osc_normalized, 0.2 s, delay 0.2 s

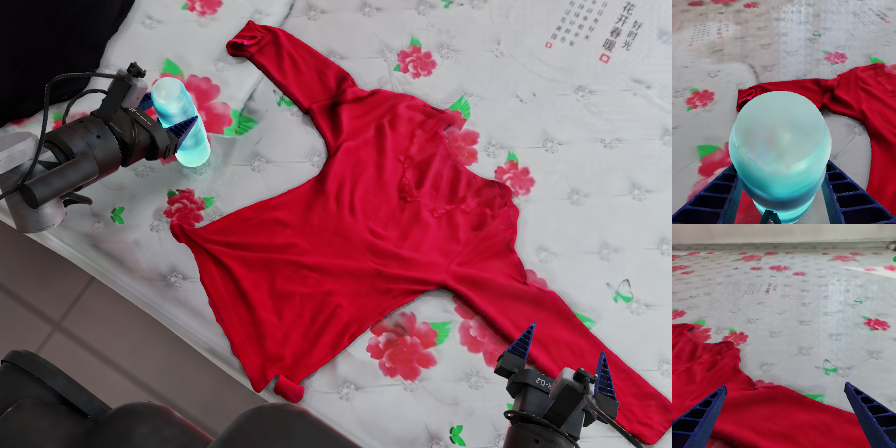R 445 -217 167, 95 14 -27, 14 -99 -1, 103. L 436 469 188, 87 -13 -48, -15 -99 -1, 60. Camera 143 -14 1185, 25 16 -95, 54 -84 0

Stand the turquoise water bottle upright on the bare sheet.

[0.000, 0.000, 0.000, 0.000, 0.000, 0.000, -1.00, -0.164, 0.079, -0.010, 0.000, 0.000, 0.000, 0.59]
